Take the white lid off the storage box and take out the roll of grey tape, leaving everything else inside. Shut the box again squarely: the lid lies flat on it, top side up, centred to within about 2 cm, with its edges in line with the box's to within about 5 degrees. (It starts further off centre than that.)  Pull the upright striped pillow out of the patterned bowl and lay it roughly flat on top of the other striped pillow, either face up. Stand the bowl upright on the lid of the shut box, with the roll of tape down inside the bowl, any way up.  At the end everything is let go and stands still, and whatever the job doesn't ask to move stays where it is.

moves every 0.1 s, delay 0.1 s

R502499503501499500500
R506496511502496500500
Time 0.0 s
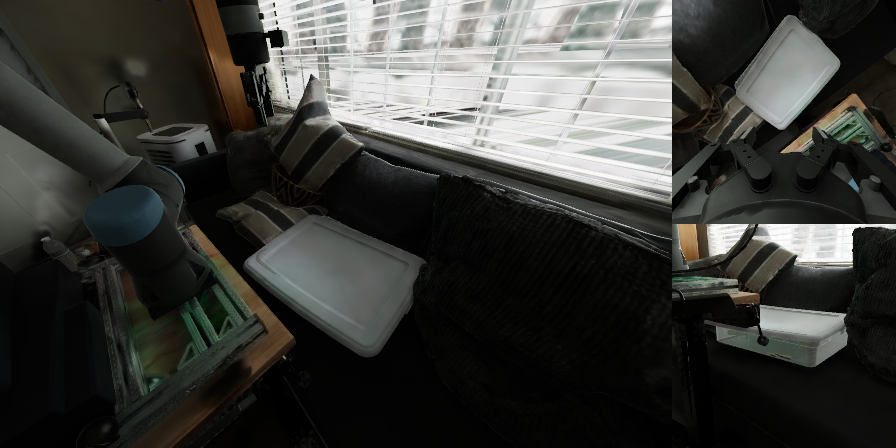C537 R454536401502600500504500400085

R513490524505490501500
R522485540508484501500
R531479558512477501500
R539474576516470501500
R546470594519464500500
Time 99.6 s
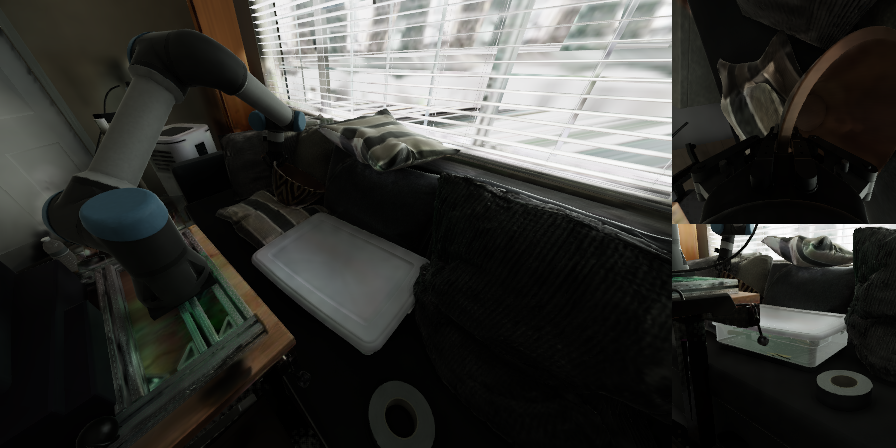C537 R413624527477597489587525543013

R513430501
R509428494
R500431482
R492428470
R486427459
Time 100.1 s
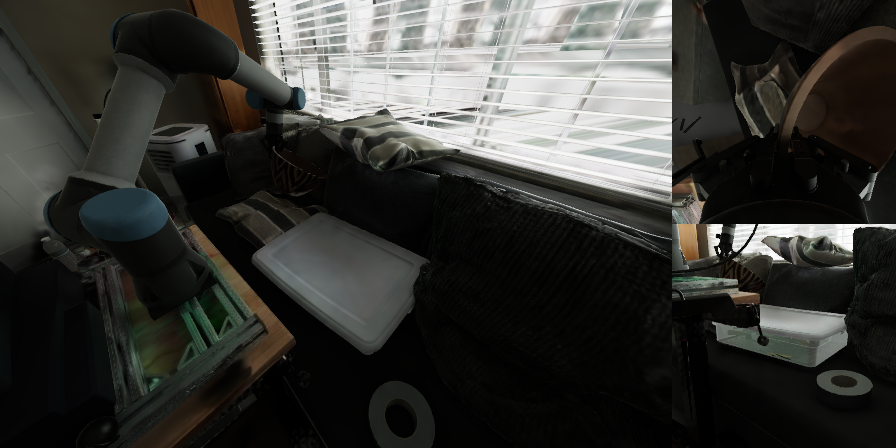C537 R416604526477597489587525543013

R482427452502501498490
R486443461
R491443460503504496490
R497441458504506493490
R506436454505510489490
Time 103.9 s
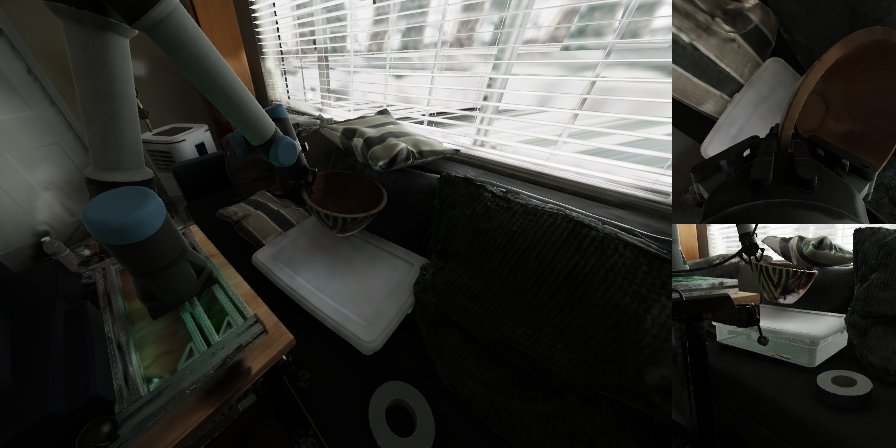C537 R466612442524597499597476497013

R505514408497513489490
R500509419497512490490
R497505434498509492490
R496503452498507494490
R497501469499504496490
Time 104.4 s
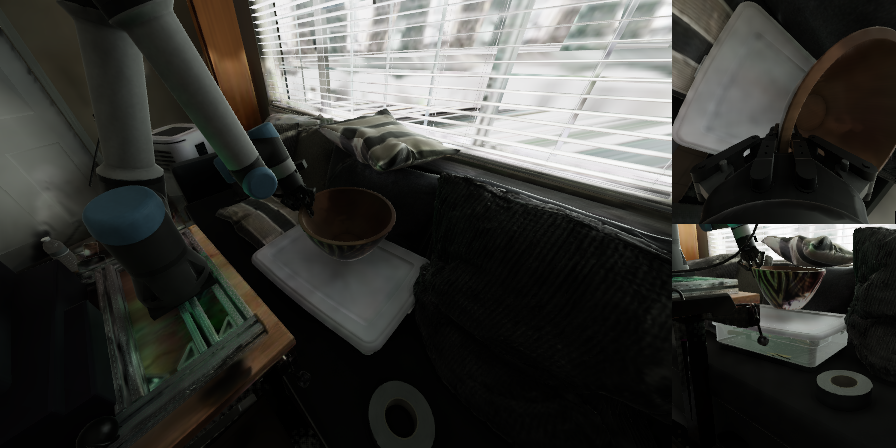C537 R468616416534594493593466486013

R498500482499503498490
R499500491
R500499496
R500499498
hold
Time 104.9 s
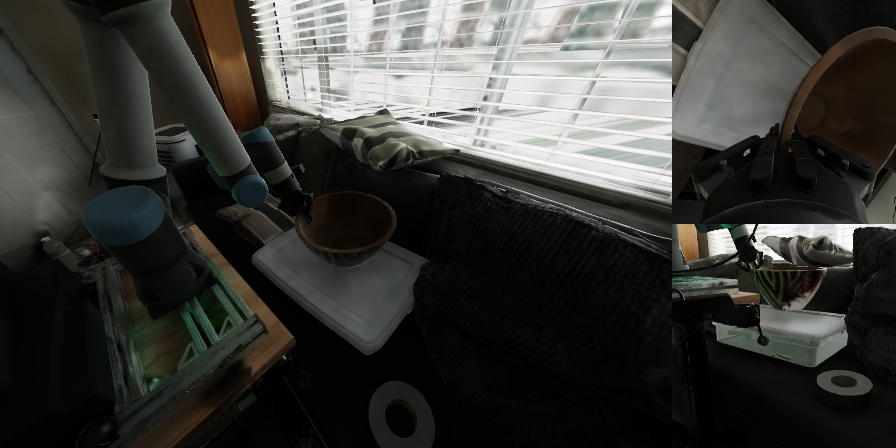C537 R467617410536593491592463483013

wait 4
R500507500
R500513500
R500518500
R500522500
R500524500
R500520500500499500531
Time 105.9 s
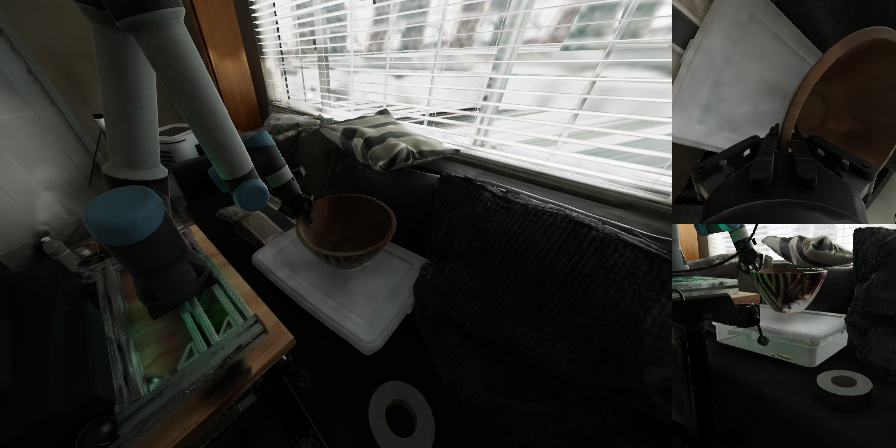C537 R467620410536593491591463483013

R500514500500499500531
R500509500500499500531
R499505500500500500531
R499504500500500500522
R498503500500500501506
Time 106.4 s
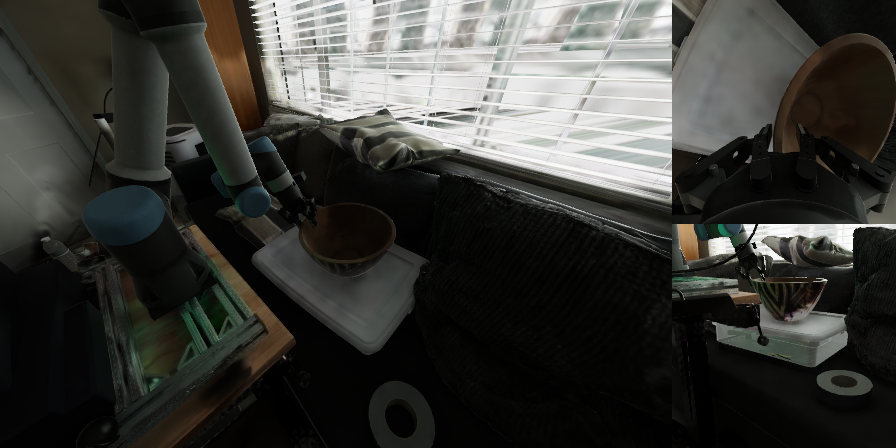C537 R468623410536593491591462483041

R498503500
R498502500
R498502500
hold
hold
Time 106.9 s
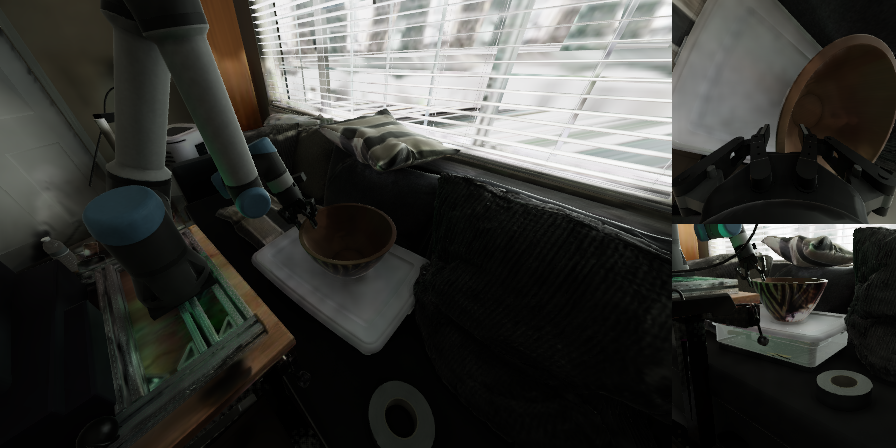C537 R467624410536593491591463483044

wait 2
R494481501
R487462503
R488444497500499502507
R490432490499499505507
R501430478498498509511
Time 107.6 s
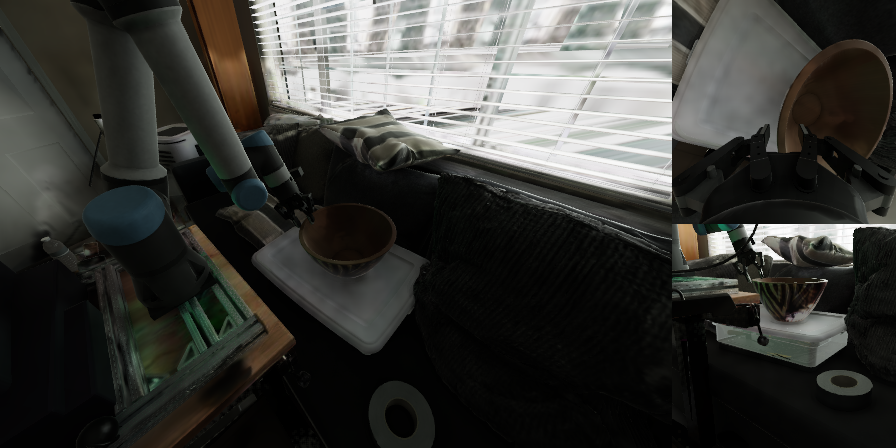C537 R465617410535593491592464484044

R510431468498498513511
R518432461498497515509
R523433457498497516509
R525433454498497517510
R526434453498497517509
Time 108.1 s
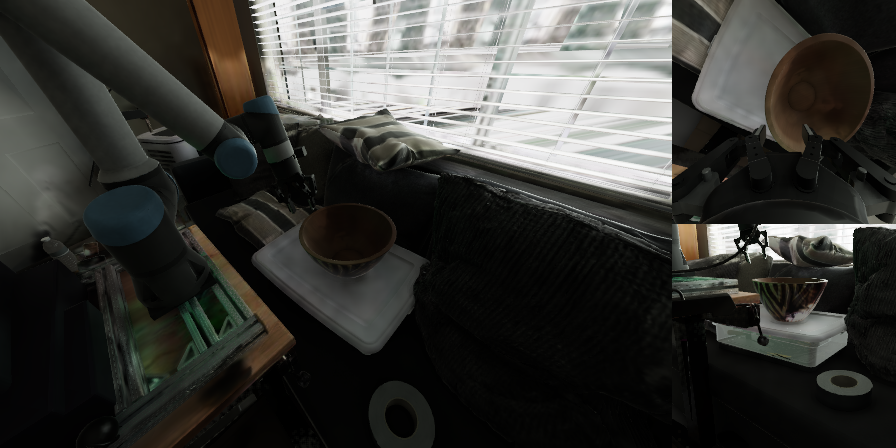C537 R468598401522597489596477487057

R520449464498497513505
R514464476499498508500
R509478487499499504500
R505487494
R504492497
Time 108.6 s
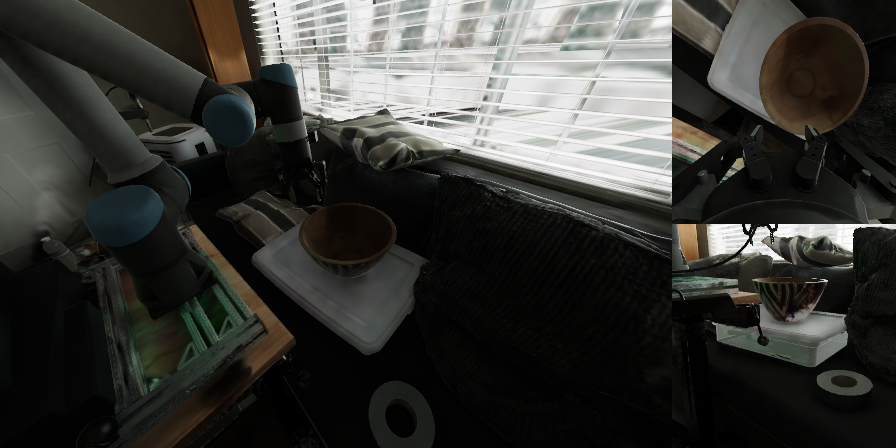C537 R473585391509599487599490489064

R503495499
R502496500
R502498500
hold
hold
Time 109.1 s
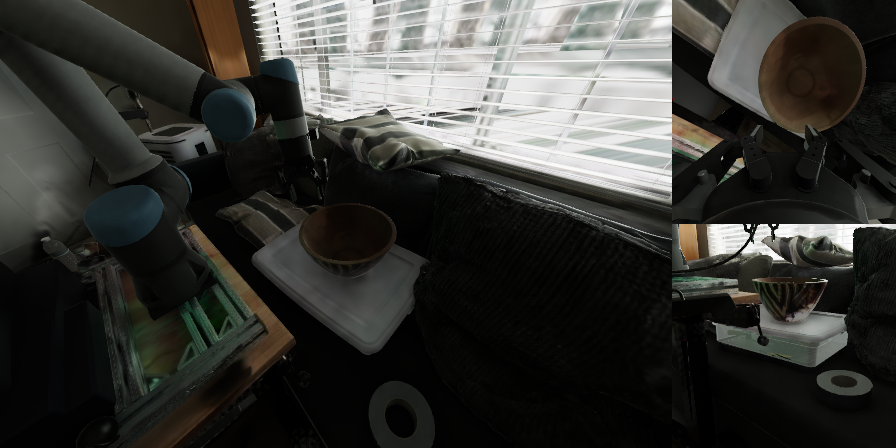C537 R473583390509599487599490489064

hold
hold
R503502499
R515505495501503501500
R533510488501507501500
R556517478502512502500
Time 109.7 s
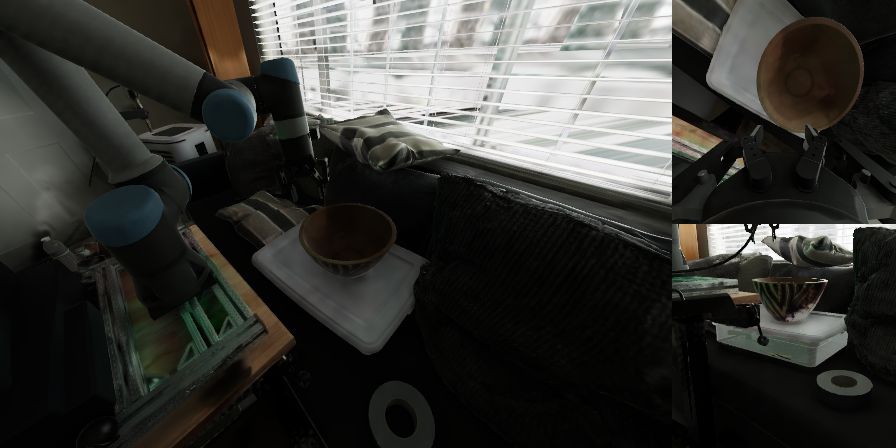C537 R475583390509599487599489489064

R579527465503517502500
R598539449503522502500
R613554430504526502500
R590546440503521502500
R593559423504523502500
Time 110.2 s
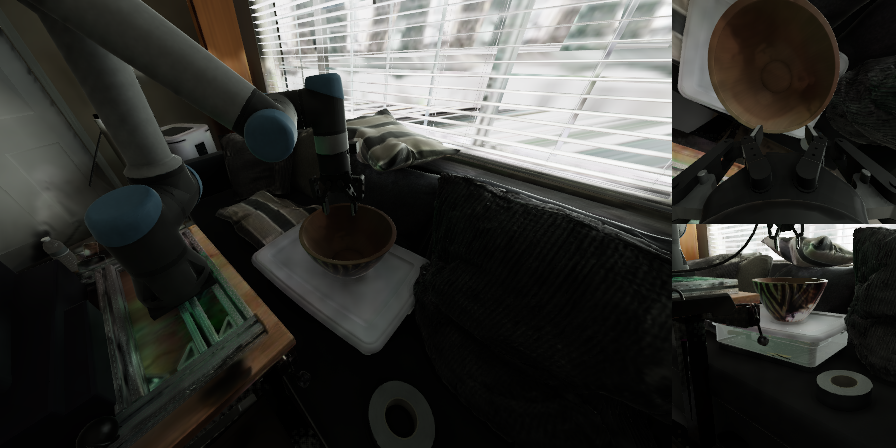C537 R499591378506599489595491471064

R566546441503517501500
R573563420504520501500
R576581398504524501500
R561570413503520501500
R559587393504524501500
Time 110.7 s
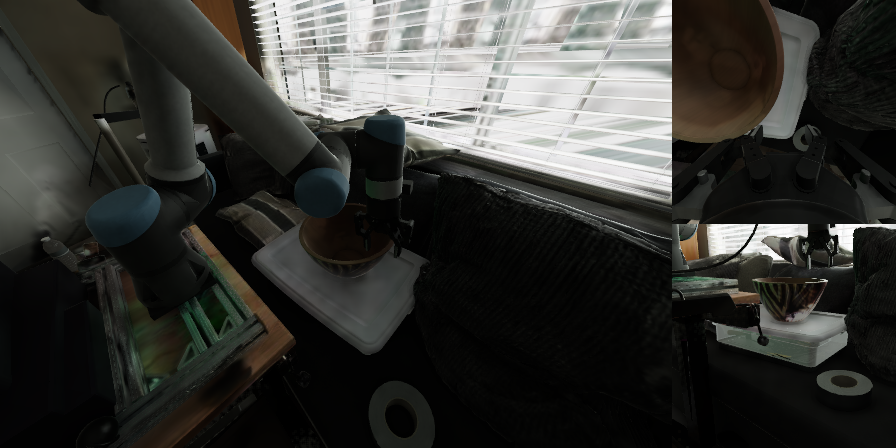C537 R523608356503600491587493451064

R540567419503518501500
R537585400504521501500
R524566424503516501500
R520585405504519501500
R512600392504522500500
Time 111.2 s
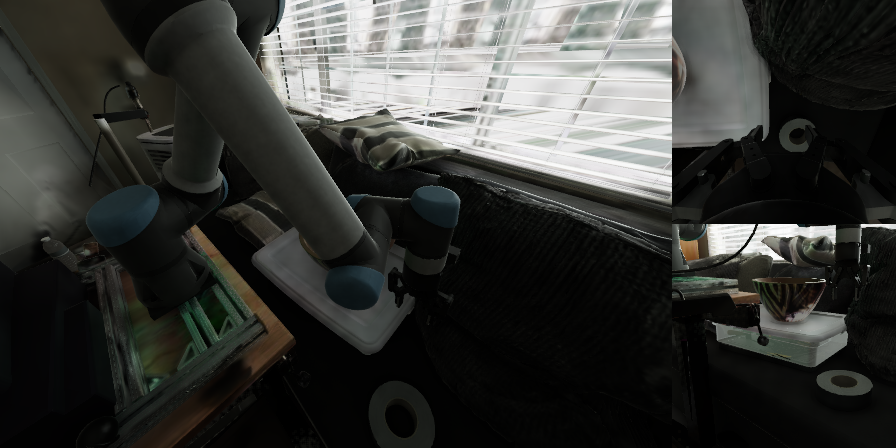C537 R537631328500600494575496434064

R507584411503518500500
R498594405503519500500
R490595408504519500500
R489575429503515500500
R484574433503515500500
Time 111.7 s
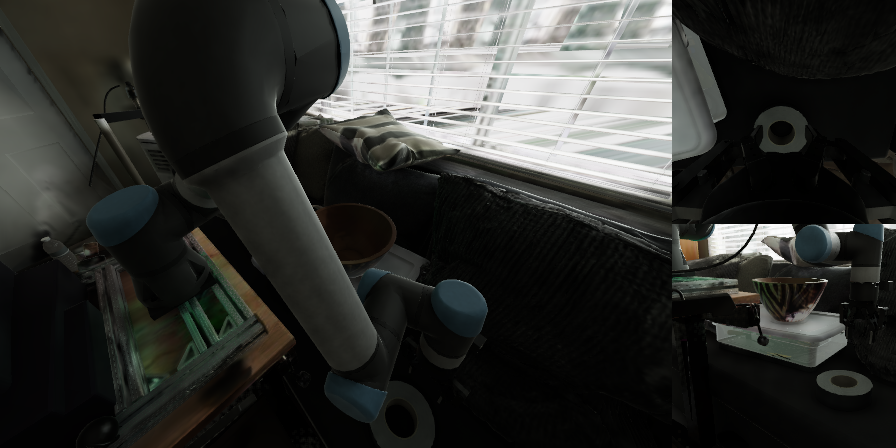C537 R539657299500600497560498420064

R482566444503513500500
R484554456502510500500
R487539470502507500500
R491525482501504500500
R494514491
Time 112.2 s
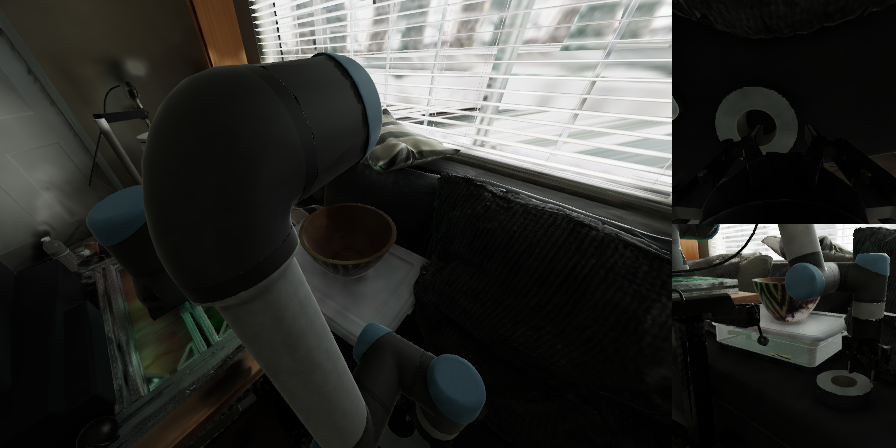C537 R535674283500600499550499413064

R496508497
R498505499
R498504500
R498503501
R499502501
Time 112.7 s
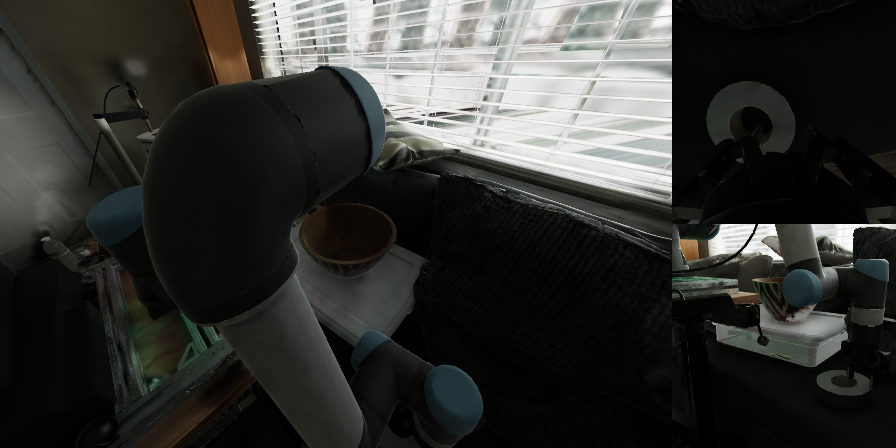C537 R534677281500600500549500413064

hold
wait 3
R500506500
R500512500
R500517500
R500521499
